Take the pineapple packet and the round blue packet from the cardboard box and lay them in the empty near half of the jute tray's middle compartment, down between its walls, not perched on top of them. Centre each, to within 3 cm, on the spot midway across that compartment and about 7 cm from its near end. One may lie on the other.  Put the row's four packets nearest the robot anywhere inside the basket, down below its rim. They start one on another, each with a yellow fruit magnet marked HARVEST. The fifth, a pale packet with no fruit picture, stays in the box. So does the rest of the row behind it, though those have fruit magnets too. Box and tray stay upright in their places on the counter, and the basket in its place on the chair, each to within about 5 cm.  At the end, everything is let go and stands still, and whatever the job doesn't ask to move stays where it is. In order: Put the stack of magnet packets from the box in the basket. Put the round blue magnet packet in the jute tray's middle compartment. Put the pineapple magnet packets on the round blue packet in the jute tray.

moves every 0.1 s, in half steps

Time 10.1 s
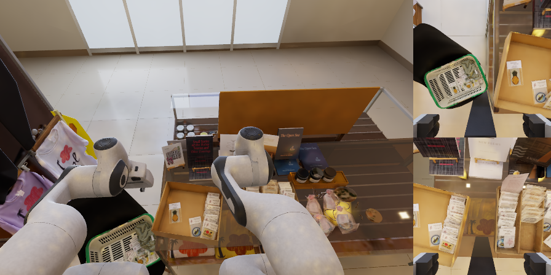C548 R534691363500600503600500508079e543607246 L422696354501600496600499507078e426606242

L547530498496514486500
L594560493493526470500
L623580493491530462500
L613574496492530464500
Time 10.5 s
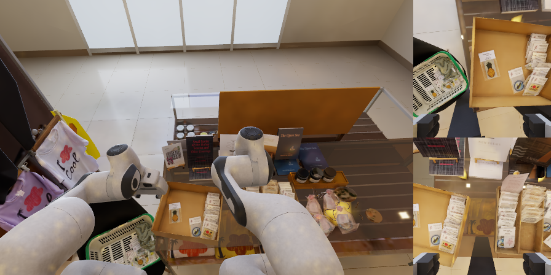C548 R534691363500600503600500508078e543607246 L441708352519598489597480489078e422604251

L611568496492530464500
L616570497491530462500
L614572497489528463500
L612570498490528465500
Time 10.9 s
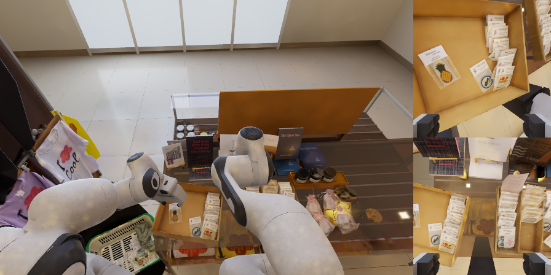C548 R534691363500600503600500508078e543607246 L464722349539589475584455471078e423601273

L612570498492530464500
L614570497492530464500
L606572499491526467500
L598574501493522470500
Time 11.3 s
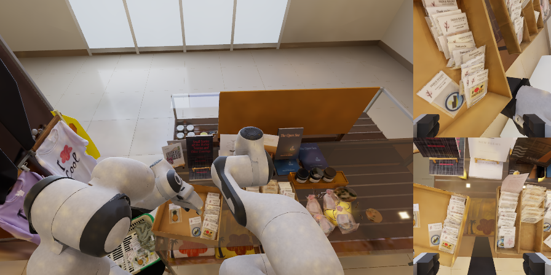C548 R534691363500600503600500508078e543607246 L487737348552576460564435459078e437605296

L568568499496514482500
L544556499498506490500
L527548501
L526554499
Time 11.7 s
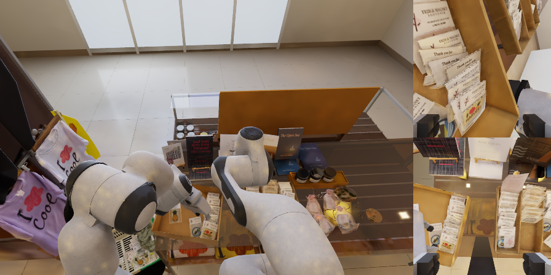C548 R534691363500600503600500508078e543607246 L495748347555571456557430457078e446611308

L515538499
L508514503
L498492505
L498496501
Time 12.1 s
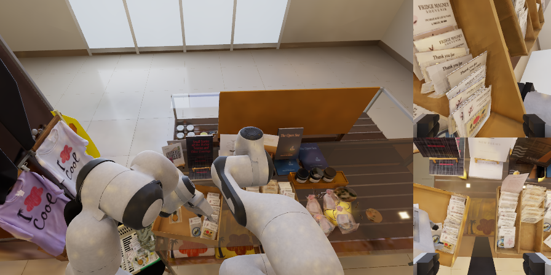C548 R534691363500600503600500508078e543607246 L497751347555571457557430457078e449613311

hold
hold
hold
L505520496
L511538490
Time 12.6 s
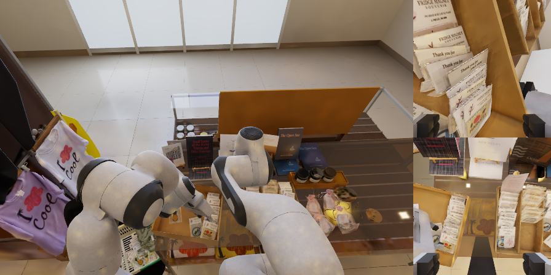C548 R534691363500600503600500508078e543607246 L497753346555571456557430457078e449614312

L519538489
L524520491
L521500497
L514500498
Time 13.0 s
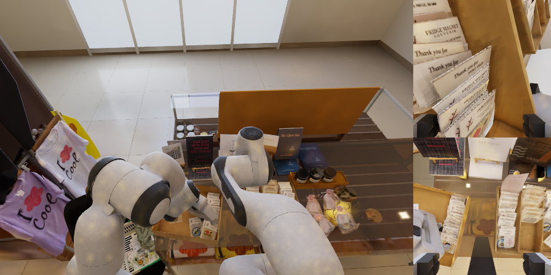C548 R534691363500600503600500508078e543607246 L501757344555571456557430457078e452617314

L506500499
L503498501
L500490500
L501482497
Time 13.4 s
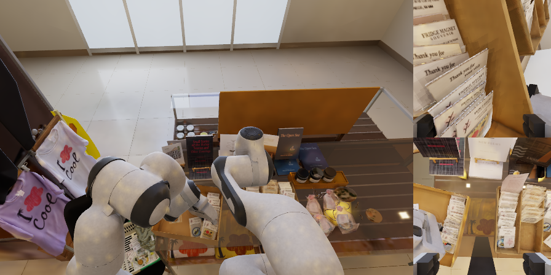C548 R534691363500600503600500508078e543607246 L502756345555571457557430457078e452616314

L498476492500510500500
L497476488500520500500
L497478488501530502500
L496480486504534503500
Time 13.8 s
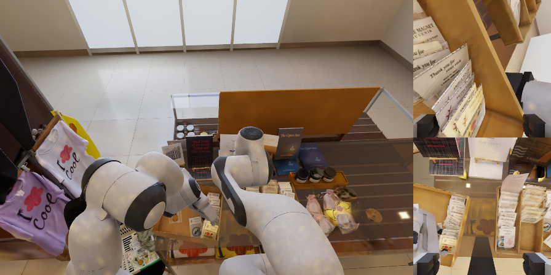C548 R534691363500600503600500508078e543607246 L501751342547572449549431447078e451614311

L502486481506534504500
L506490480509534505500
L507496477511534504500
L508498479510534502500
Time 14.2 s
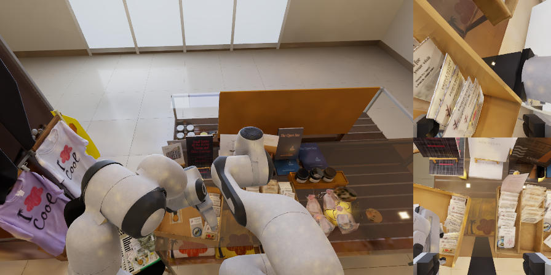C548 R534691363500600503600500508078e543607246 L502750338531576444535435432078e452613308

L504506480512532501487
L501512484513532500487
L500516487515534499485
L497516488515534499500
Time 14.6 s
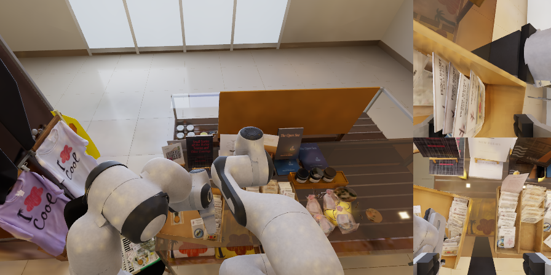C548 R534691363500600503600500508078e543607246 L503752334518582445516443420051e454613306

L494516492517532499479
L492516493519530498500
L491516491520526495480
L491512491520524495500
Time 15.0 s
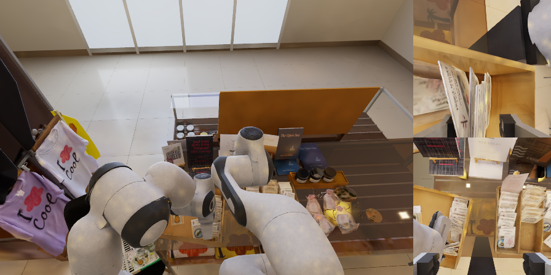C548 R534691363500600503600500508078e543607246 L501755333509588454497454411025e455613305

L494510492518520496482
L496508495516516497500
L499506498508508498479
L497504499504502498486
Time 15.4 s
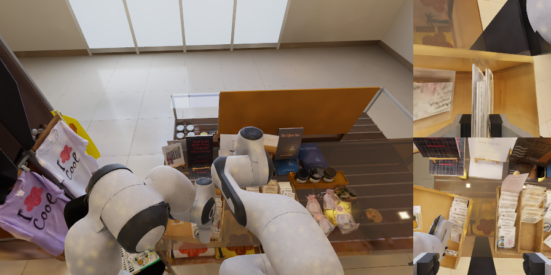C548 R534691363500600503600500508078e543607246 L501756332507592461488462408014e455612303

L496506500500500500486
L496506500500500500486
L496506500
L489484505
L482464508
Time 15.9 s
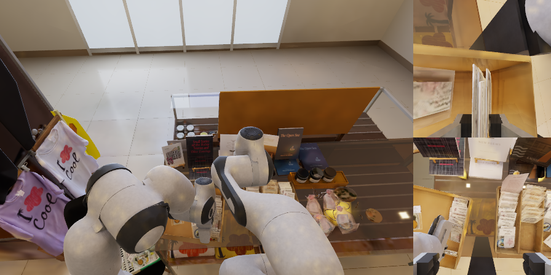C548 R534691363500600503600500508078e543607246 L501756332507591460488461409013e455612302

L465428519
L455408521
L468438513
L487482501
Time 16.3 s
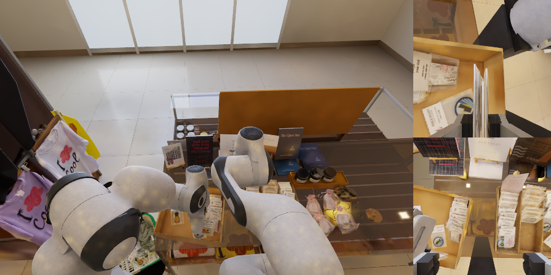C548 R534691363500600503600500508078e543607246 L493740336507592461488462408012e443605293

L504514494
L504508500
L501496502
hold
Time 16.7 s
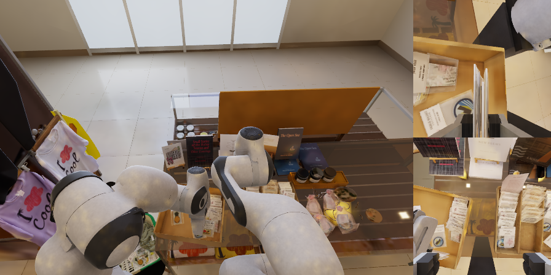C548 R534691363500600503600500508078e543607246 L494741336507592460488461409012e443605294

hold
hold
hold
L461476507500486500506
L420450513503472501500
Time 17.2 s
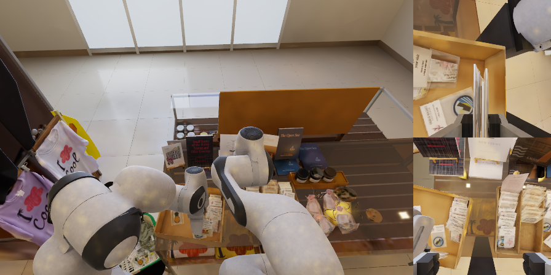C548 R534691363500600503600500508078e543607246 L490739337509592461495462408012e441604291

L381438514503460501500
L376448509501458502500
L373478507499452503500
L363490509501446502500
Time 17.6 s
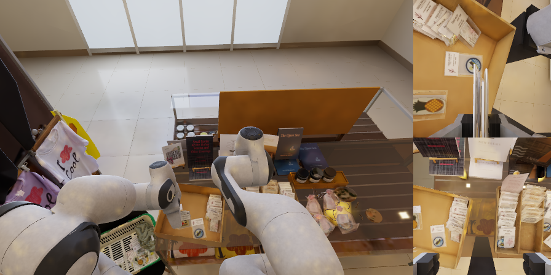C548 R534691363500600503600500508078e543607246 L464731340521592467527462411012e425601277

L357496505502444504500
L359496505502444504500
L361498506502444504500
L359498506501444502500
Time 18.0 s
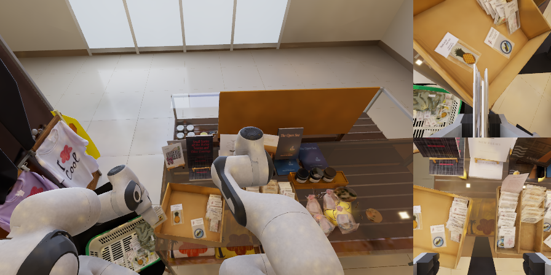C548 R534691363500600503600500508078e543607246 L435730341531593480562464431012e418601266

L359498505501444502500
L359500506502444504500
L359510506502444504500
L362522507499444503500
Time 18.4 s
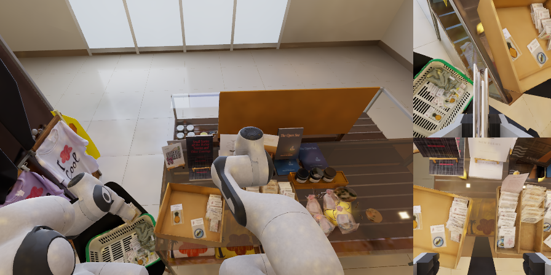C548 R534691363500600503600500508078e543607247 L406731343535593496586466463012e417601266

R470534479491500500500 L367544509499444503500
R438570456481500498500 L374558510501444502500
R417592446477500498500 L397574506501452502500
R421586453479500499500 L414580505501462502500
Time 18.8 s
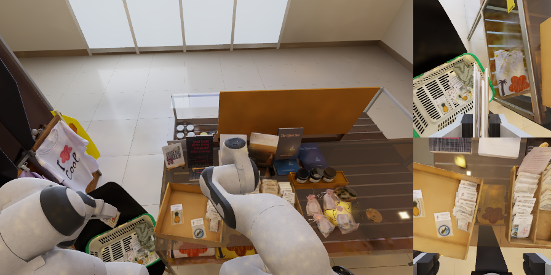C548 R522704354501599490600499509078e543605252 L382743344533594509594467498012e413604288

R428580454480502500500 L431600508501466502500
R424584452479500499500 L436618506503466501500
R422584451479500499500 L451636503503470501500
R424584452479502499500 L461640505503474501500
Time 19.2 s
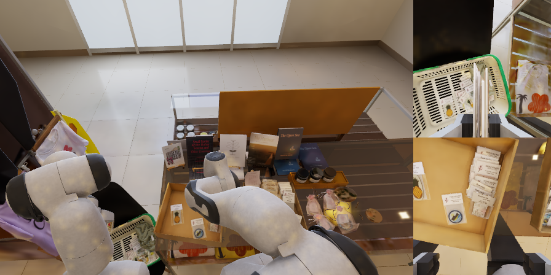C548 R507721343502597474600500509078e540602266 L370768343529594516593468520012e409619321

R424584452479502499500 L474638506503480501500
R422584452479500499500 L480640505503482501500
R433586461482500500500 L485644501503482501500
R444590469486500498500 L483644501503482501500
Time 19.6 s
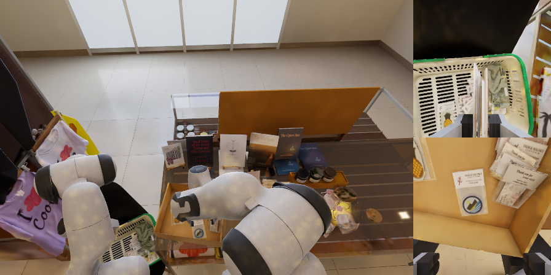C548 R493738333504592461600500509078e532601286 L367797343526594521589468533012e399644339

R467584482491502500500 L483642501503484501500
R478576491 L481642502503484501500
R491568500 L484638503503484501500
R495572498 L486636502501486502500e497638521
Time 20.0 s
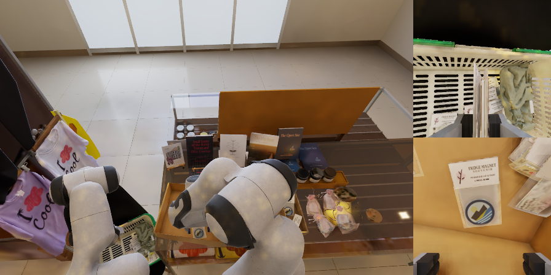C548 R490754331504591459600500508078e525606303 L364825342523594525584468543012e392671346

R496546500 L490618502501492502500e512622516
R497516504 L495604504
R500492504 L497552508
R501494502 L493514503
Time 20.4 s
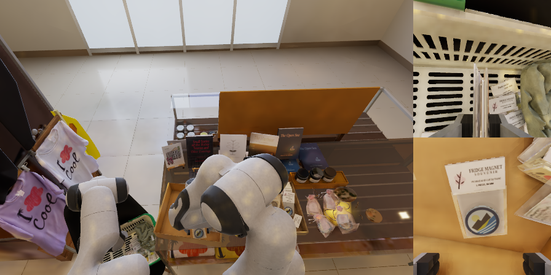C548 R489757331503591459600500508078e522608309 L364842343522594525584469545012e393689348

L496490500
L500496500
hold
hold
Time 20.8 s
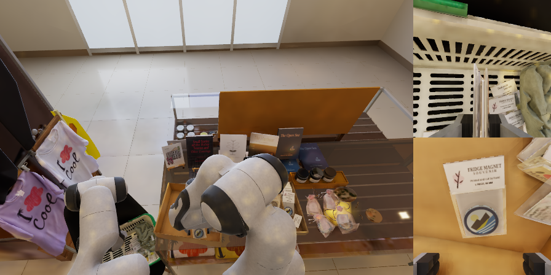C548 R489758331503591459600500508078e522609310 L363841343522594525584469545012e393689347

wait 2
R499522498 L499524498
R497544499 L499548498
R497554499 L500554500
R498544501 L499542503e514546498
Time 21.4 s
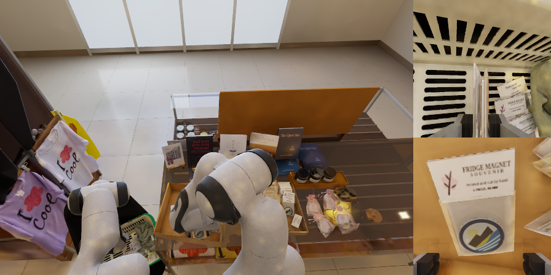C548 R489766331503591458600500508078e519613317 L363850342522594525584468545012e393696347

R499522503 L497518504499500503514e521522503
R498514501 L499510503497500504506
R498506501498500501495 L499510503497500508523
R500502500497500499495 L496508500495500513515
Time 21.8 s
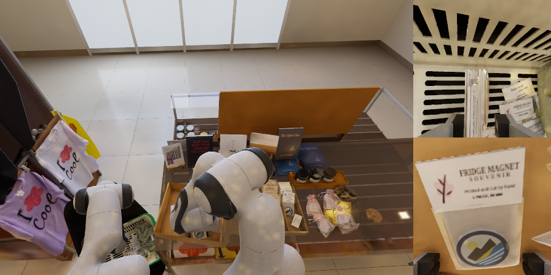C548 R489768331503591458600500508072e518615320 L363852342519595523585473545032e397700347

R500500500500500500494 L493514494492500517535e542522509
R500500500500500500494 L494518496490500520520e556532511
R500500500500500500494 L490520498490500520531
R500500500500500500494 L489516496491498519516
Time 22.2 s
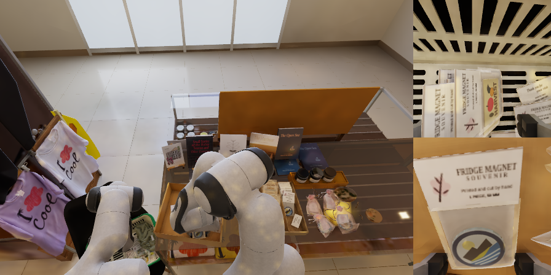C548 R489768331504591458600500508062e518615320 L361855341506599516588487546073e405704349

R500500500500500500494 L484498494497498508511
R499500498500500500495 L481484491e509492505
R500494500500500500495 L487452495506500489500e498458510
R500486500500500500507 L496430497509500482500
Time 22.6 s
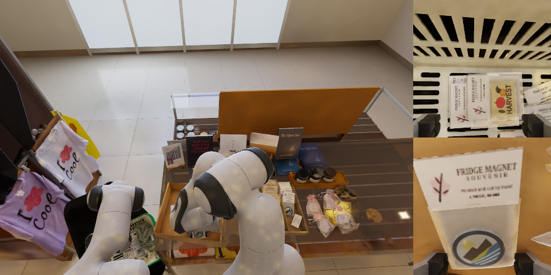C548 R489768331504591458600500508061e518615319 L358851340507598517587485546076e405701349

R500480500 L503418496511500477500
R501450497 L498402496513500476500
R501424497 L499390494515500471500
R499438498 L501404497511500477500
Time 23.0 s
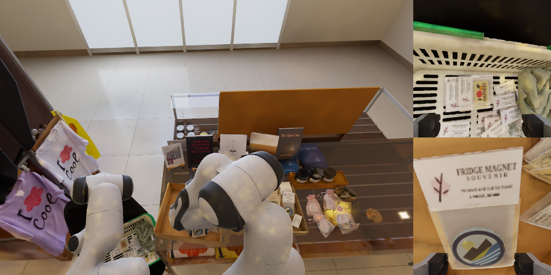C548 R489758332504591458600500508061e521610312 L358831340524593527583466544076e399684350

R501476497 L501438497507500486500e502454499
R500512496 L505474497503502492500e516488506
R500508500 L508480498501502493500
R497496504 L500476500502500495500
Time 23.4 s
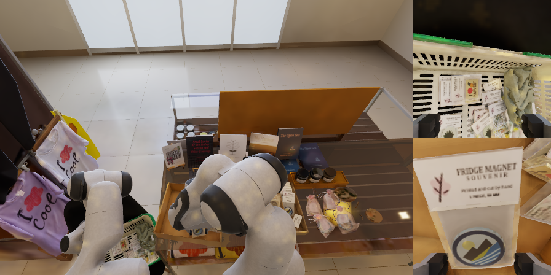C548 R489758331504591458600500508061e522608309 L358824340530591528581460543076e399677350

R500494500 L497478499
L499482498503500496500
L503484501503500496500
L503482501503500496500
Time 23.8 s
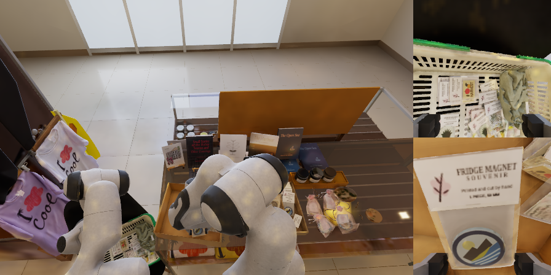C548 R489757331504591458600500508061e522608309 L358820340532590530580457542076e398675350

L501482497503500496500e507492501
L501488497e508496503
L500496500
hold
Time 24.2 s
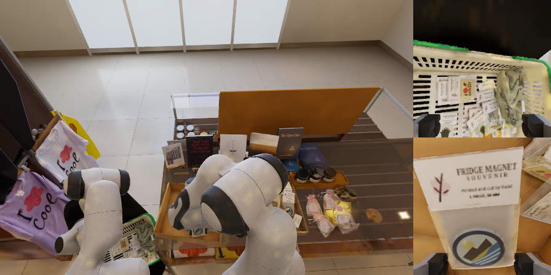C548 R489757331504591458600500508061e523608308 L358819340533589531579456542076e399674350

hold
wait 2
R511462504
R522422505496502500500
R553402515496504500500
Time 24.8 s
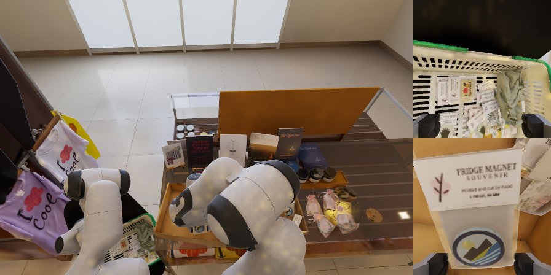C548 R491751332503590457600500508061e526605302 L358819340533589531579456542076e399674350

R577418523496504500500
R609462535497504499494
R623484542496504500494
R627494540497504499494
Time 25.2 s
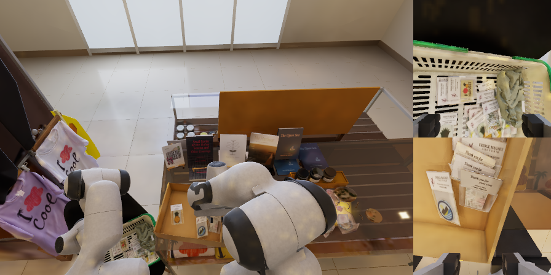C548 R514739339501589455600501503043e535601289 L358819340533589531579456542076e399674350

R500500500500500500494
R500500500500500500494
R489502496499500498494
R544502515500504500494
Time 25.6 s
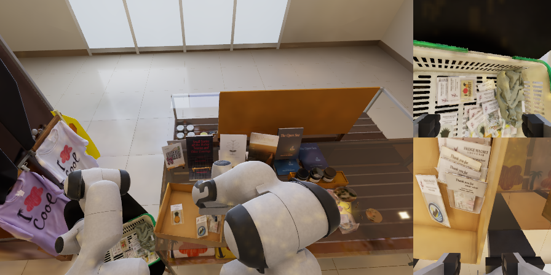C548 R517739340500589455600501502029e536601289 L358819340533589531579456542076e399674350

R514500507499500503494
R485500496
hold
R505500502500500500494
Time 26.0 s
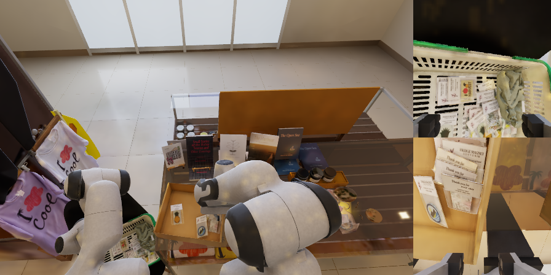C548 R517739340500589455600502502030e536601289 L358819340533589531579456542076e399674350

R501500502499498498495
hold
hold
hold
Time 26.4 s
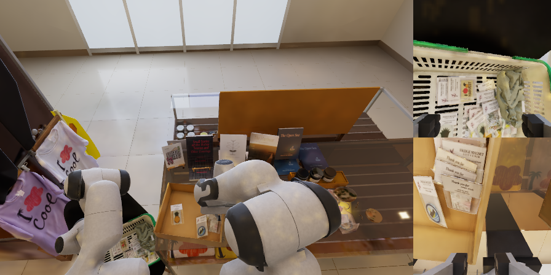C548 R517739340500589454600501503025e536601289 L358819340533589531579456542076e399674350

hold
hold
R461510505522500496540
R421518511543500493540
R395526503556500492540
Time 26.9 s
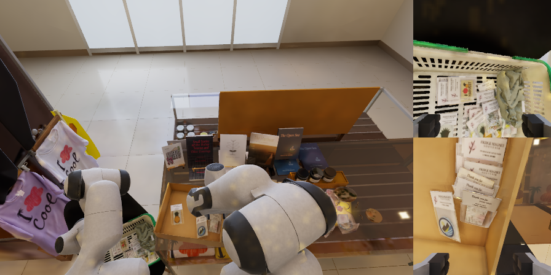C548 R507741342504596473600497503065e534601289 L358819340533589531579456542076e399674350

R405528500551500491518
R434540511539500495507
R451556508528502494500
R479564508514502498500
